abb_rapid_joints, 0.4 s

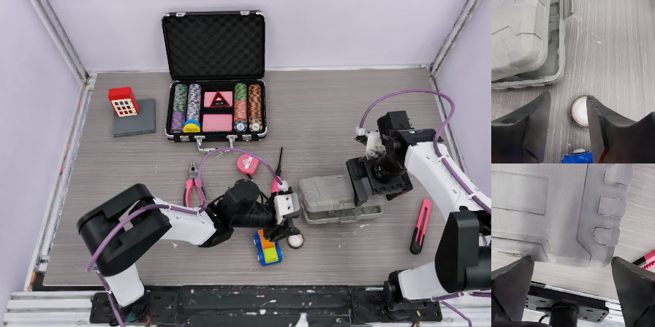R joints 4 84 59 -57 -6 -8, 240 -271 97, 14 12 -98, 24 -97 -9, 78. L joints -55 100 36 40 28 12, 186 -83 72, 9 -93 -35, -99 -10 0, 38. Camera -156 19 971, 49 2 -87, 0 -100 -2
T_ROB_R: MoveAbsJ [4.0,83.6,59.4,-57.1,-6.4,-8.4], vmax, fine, tool0;
T_ROB_R: g_MoveTo 78.4;
T_ROB_L: MoveAbsJ [-54.7,100.1,36.3,40.1,27.6,11.8], vmax, fine, tool0;
T_ROB_L: g_MoveTo 38.3;

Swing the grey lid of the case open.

T_ROB_R: MoveAbsJ [4.2,84.2,61.3,-60.8,-6.0,-7.8], vmax, fine, tool0;
T_ROB_R: g_MoveTo 66.3;
T_ROB_L: g_MoveTo 38.0;
